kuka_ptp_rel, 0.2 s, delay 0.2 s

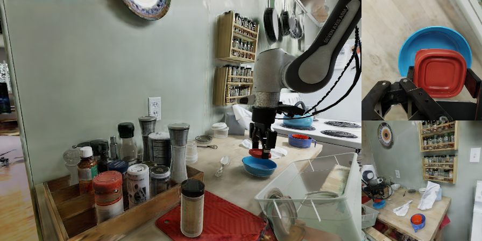R joints 19 -10 13 -164 4 155 -24, 307 179 76, -1 0 -100, -77 63 0, 69. Camera 54 784 307, 73 -65 -19, -66 -75 1

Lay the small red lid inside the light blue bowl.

PTP_REL {A1 -0.40, A2 1.68, A3 0.25, A4 -0.11, A5 -0.59, A6 1.74, A7 0.40}
GRIP(28.6)
